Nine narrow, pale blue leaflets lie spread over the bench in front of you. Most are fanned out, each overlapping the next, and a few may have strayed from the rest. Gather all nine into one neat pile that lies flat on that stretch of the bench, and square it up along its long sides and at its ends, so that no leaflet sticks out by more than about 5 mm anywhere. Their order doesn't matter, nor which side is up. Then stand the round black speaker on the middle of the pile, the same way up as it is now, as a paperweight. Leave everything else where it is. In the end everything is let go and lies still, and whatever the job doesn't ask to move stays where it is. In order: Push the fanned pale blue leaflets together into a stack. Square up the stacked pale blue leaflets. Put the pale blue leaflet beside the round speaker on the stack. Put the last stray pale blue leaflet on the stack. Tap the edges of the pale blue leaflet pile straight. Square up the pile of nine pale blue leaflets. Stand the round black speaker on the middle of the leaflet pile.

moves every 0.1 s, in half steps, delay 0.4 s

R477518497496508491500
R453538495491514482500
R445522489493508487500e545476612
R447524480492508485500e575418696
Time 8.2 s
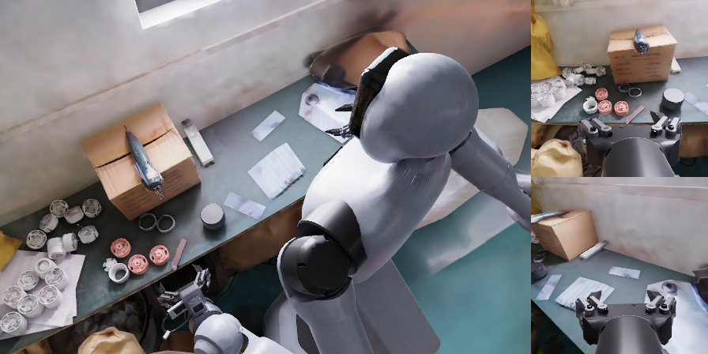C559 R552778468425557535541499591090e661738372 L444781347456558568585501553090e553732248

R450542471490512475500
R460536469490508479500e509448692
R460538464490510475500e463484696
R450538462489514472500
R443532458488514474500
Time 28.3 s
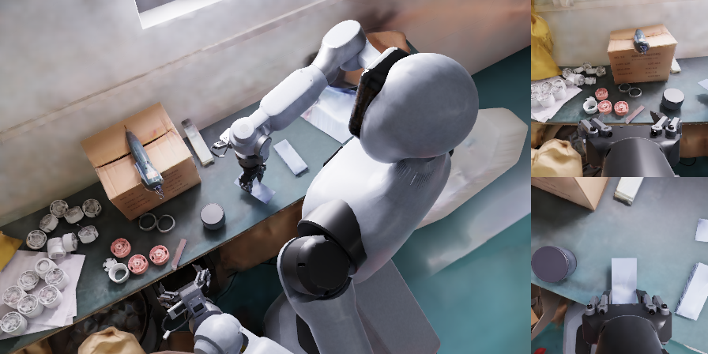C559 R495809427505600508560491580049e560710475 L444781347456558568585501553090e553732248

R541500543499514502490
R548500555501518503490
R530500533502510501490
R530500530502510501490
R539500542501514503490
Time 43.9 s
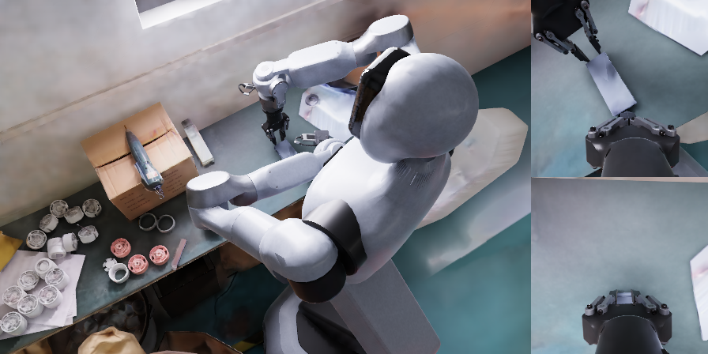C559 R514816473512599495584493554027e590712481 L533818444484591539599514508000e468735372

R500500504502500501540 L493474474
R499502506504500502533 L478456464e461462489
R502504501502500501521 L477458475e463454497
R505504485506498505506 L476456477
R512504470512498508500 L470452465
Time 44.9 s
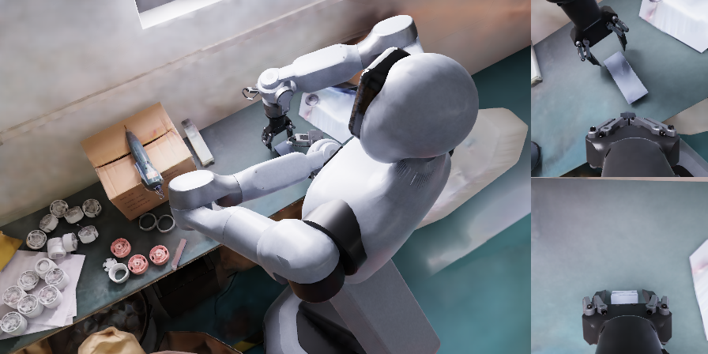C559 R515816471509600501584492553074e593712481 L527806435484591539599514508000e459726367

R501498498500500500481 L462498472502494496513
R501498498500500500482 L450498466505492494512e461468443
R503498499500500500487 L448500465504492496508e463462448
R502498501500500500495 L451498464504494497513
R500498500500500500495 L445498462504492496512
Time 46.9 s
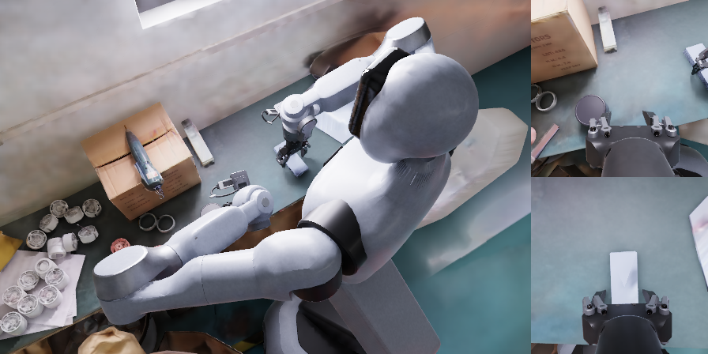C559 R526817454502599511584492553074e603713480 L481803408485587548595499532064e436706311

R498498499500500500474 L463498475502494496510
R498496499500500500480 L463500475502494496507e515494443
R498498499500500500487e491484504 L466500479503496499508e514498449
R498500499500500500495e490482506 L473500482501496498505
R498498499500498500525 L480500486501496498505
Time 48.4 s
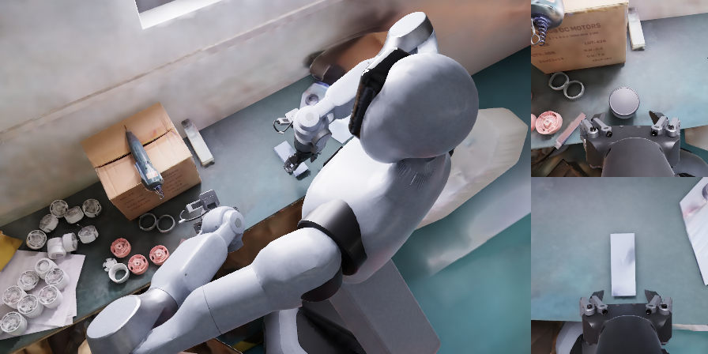C559 R531812445499599516584492554083e603709481 L465803397485585551592493540086e441701286

R500488500e494476504
R500488500e493474505
R500490500
R501494498
hold
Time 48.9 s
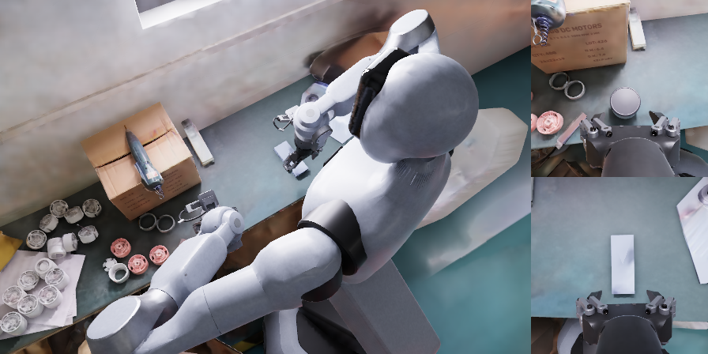C559 R531808445499599516584492554089e604707481 L464803397485585551591493540086e441701286

hold
hold
R517488515502498501500 L496520513
R532474529 L492542525
R537468534502496501500 L488554530
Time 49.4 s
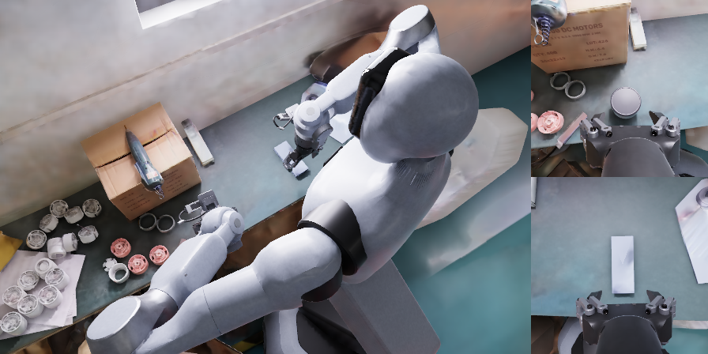C559 R531807445499599516584492554089e604704482 L464803397484585551591493540086e441701286

R535468533 L488554530
R535470533501496503500 L487554531
R536470536501496503500 L487554531e499538533
R536468536502496501500 L489536517500500500471e502528514
R534468535502496501500 L496516504500500500471
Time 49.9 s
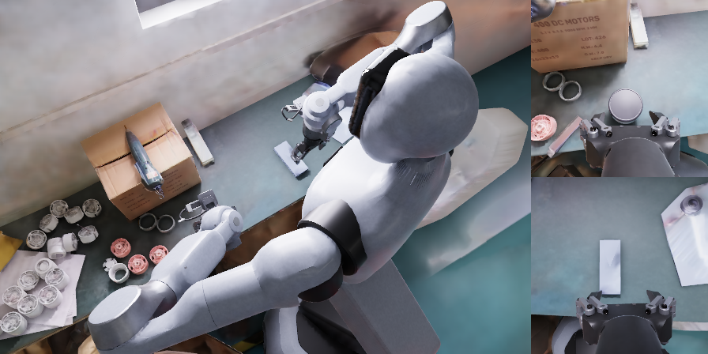C559 R539801452499599517582491556089e616699479 L463812402484585551591493540086e439705293

R532468534501496503500 L499504502500500500479
R534468535501496503500 L499502502500500500485
R534468535 L499500502500500500485
R534468535501498503500 L499498502500500500485
R519480521
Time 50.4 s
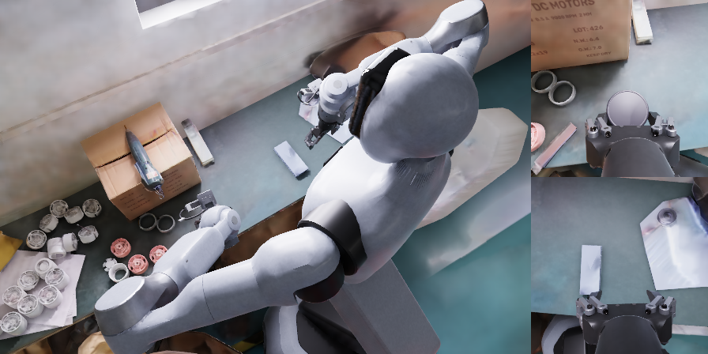C559 R549793461497598518580491559089e633694472 L461819406485585551591493540074e439710298

R519480521502498501500 L498476499
R527474527502494501500 L496456498
R534468535 L495440502
R535468537501498503500 L496438503
R518482522 L497462505
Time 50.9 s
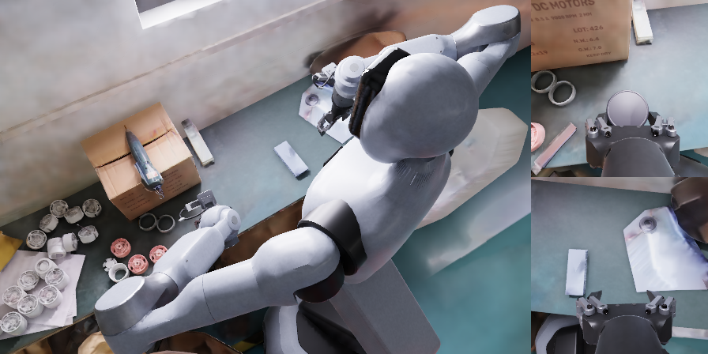C559 R556787468496598519578491562089e647692463 L461818405485585550591493541074e439709297

R504494509 L498482508e504504491
L501494503e504508493
L501496503
hold
L498496504
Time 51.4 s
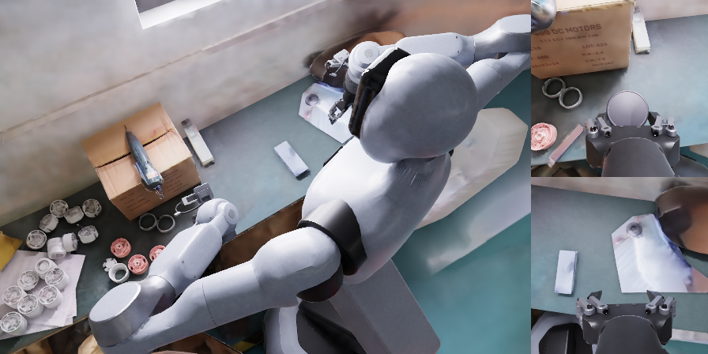C559 R563781475495598519577492563089e655691455 L460809405485585550591493540074e439705293

hold
hold
hold
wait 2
L520498514500504500490
L537496529
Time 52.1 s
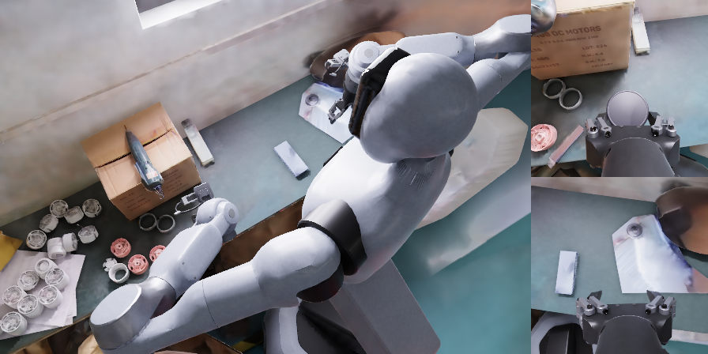C559 R563781475495598519577492563089e655691455 L460808405485585550591493540074e439707294

L553496542501508498490
L558496545501510498490
L556498544500508500490
L537500529e502528532
L537500529500506500490e505532530
L545500536500508500490
L559496547500508500490
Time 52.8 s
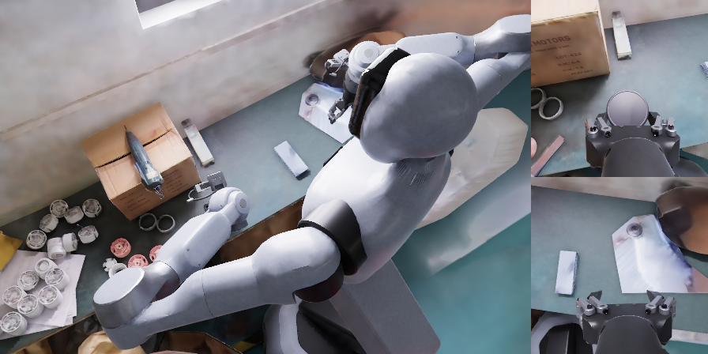C559 R563781475495598519577492563089e655691455 L472807415488585552594493534074e438711305

L536500527
L537498529500506500490
L545500536500508500490
L559496547500510500490e514534556
L535500529e513528533
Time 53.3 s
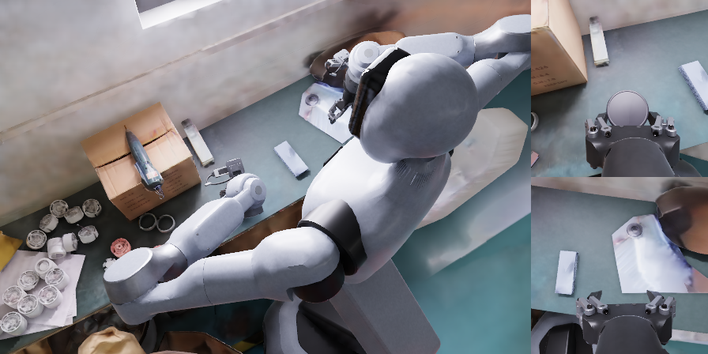C559 R563781475495598519577492563089e655691455 L482806423490585553596493529074e438717316

L537500529501504498490
L545500536500506500490
L558498545500508500490
L537500529
L535500529500506500490
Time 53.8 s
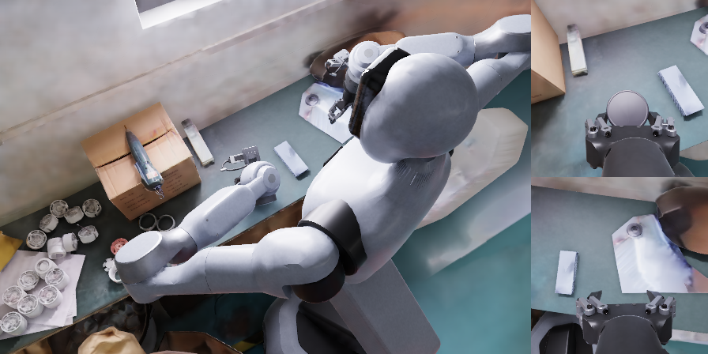C559 R563781475495598519577492563089e655691455 L494804433493584553597494522074e441722328

L544500537499508502490
L557498546500508500490
L534498530
L532500529500504500490
L541502534499506502490
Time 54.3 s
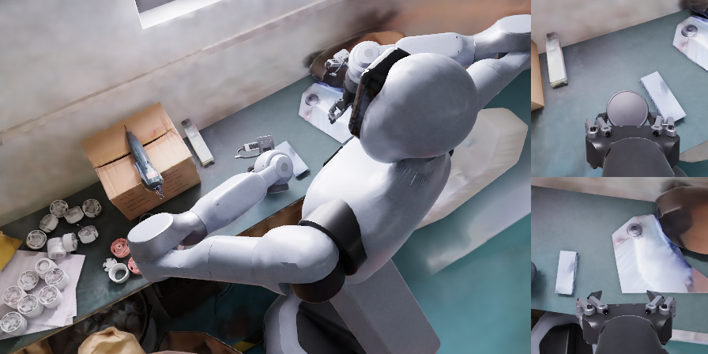C559 R563781475495598519577492563089e655691455 L505804441496584554598494516074e444725339

L547498537500506500490
L534500530500506500490
L514502516
L512508512
L513514513
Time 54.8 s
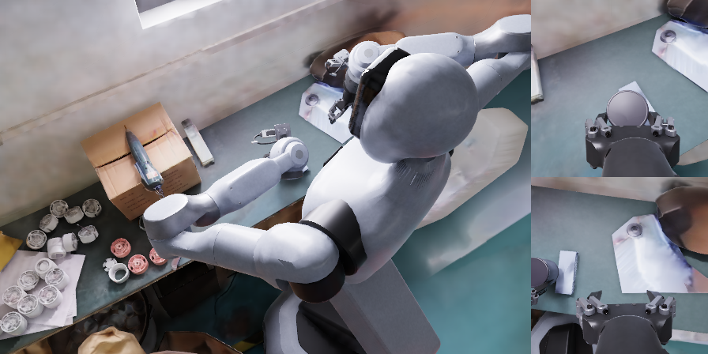C559 R563781475495598519577492563089e655691455 L517802451499584555599494510074e449727352

L518516513500502500490
L513514509e507496517
L510512507e505494516
L504508504
L502510501
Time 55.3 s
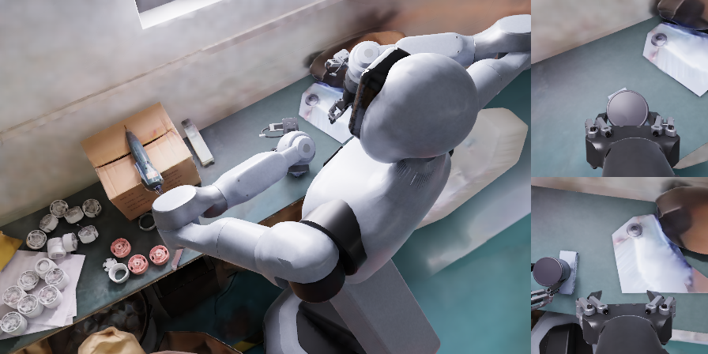C559 R563781475495598519577492563089e655691455 L521803455500584555600495508074e453728358

L500514500
L502516501
L503516499
L503510499
L501506498
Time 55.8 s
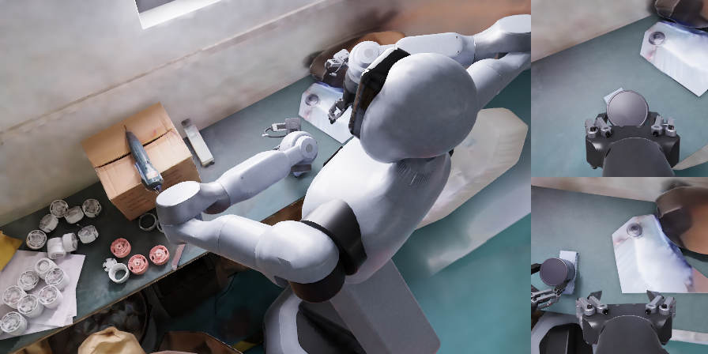C559 R563781475495598519577492563089e655691455 L523805457500583555600495507074e454728360

L501504498
L500504500
L500504500
L501504498
L503504499
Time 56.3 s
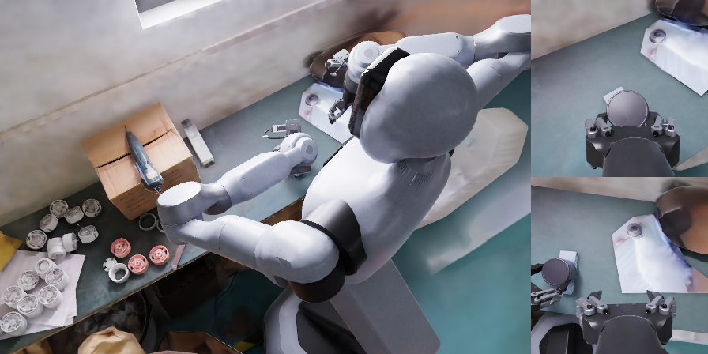C559 R563781475495598519577492563089e655691455 L523807457500584555600495507074e455728360

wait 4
L501502498498502499517
L501502498498502499517
L498500499500500500513
hold
hold
hold
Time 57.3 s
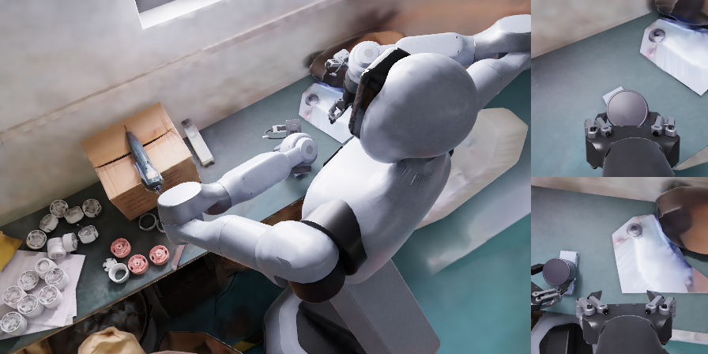C559 R563781475495598519577492563089e655691455 L524807457501584555600494507080e455729360

hold
L499488493
L499478488
L502462479
L502448470
L499440453
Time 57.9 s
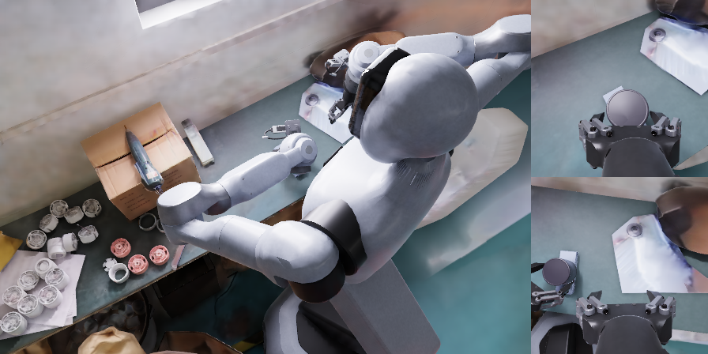C559 R563781475495598519577492563089e655691455 L523807456501584555600494507089e454728360

L495436442
L494436430
L493432425
L493434420
L492432422
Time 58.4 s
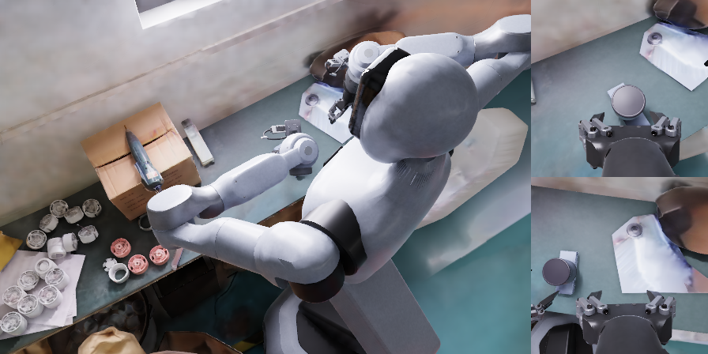C559 R563781475495598519577492563089e655691455 L522795446500584554600495507089e449723354

L496448440e475450470
L498460459e481450484
L499480479
L501494494
hold
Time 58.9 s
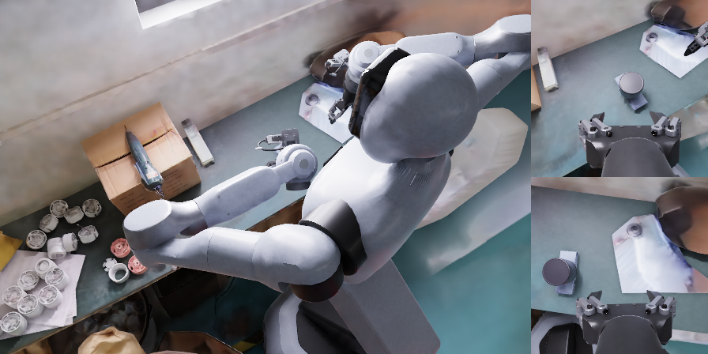C559 R563781475495598519577492563089e655691455 L519781428501584554600494507089e442717343

hold
hold
hold
hold
hold
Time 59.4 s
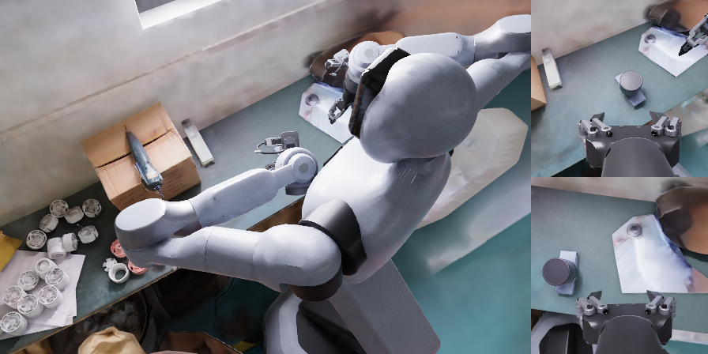C559 R563781475495598519577492563089e655691455 L519778424501584555600494507089e440711341

hold
hold
hold
hold
hold
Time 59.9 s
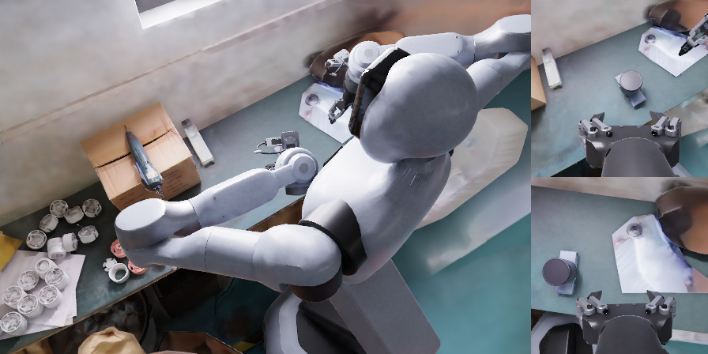C559 R563781475495598519577492563089e655691455 L519778424501584555600494507089e440711341

hold
hold
hold
hold
hold
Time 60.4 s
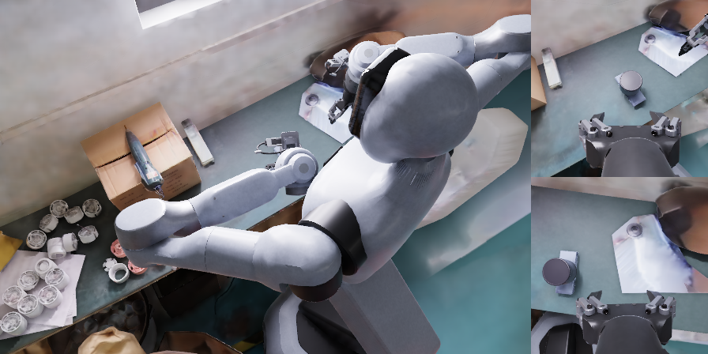C559 R563781475495598519577492563089e655691455 L519778424501584555600494507089e440711341

done
